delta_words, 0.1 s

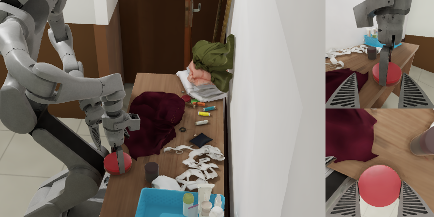R -176 1235 1342, 1 100 1, 34 0 -94, 110. L -196 1198 1415, 54 38 -75, -82 0 -58, 119. Camera 1261, 0 59 81, 100 0 0

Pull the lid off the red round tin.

R up 21 tipaway 0 close 26 L right 0
